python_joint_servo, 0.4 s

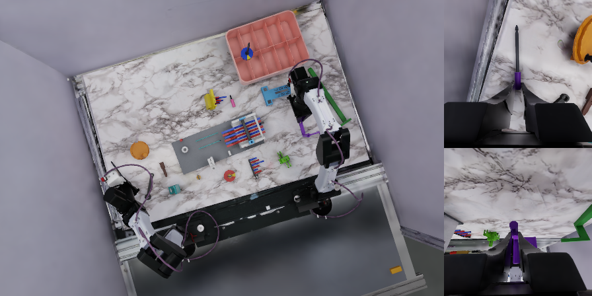R joints -2 122 96 -75 1 -2, 324 -319 60, -21 1 -98, -1 -100 -1, 14. L joints 34 82 29 6 10 10, 272 464 22, 65 23 -73, 34 -94 0, 12. Camera 228 49 1462, 5 -1 -100, -29 -96 0
right.servo_j([-0.044, 2.130, 1.670, -1.308, 0.010, -0.034])
right.gripper.move(0.014)
left.servo_j([0.594, 1.437, 0.507, 0.108, 0.183, 0.171])
left.gripper.move(0.012)

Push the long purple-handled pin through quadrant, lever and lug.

right.gripper.move(0.000)
left.servo_j([0.603, 1.325, 0.594, -0.090, 0.190, 0.178])
left.gripper.move(0.000)
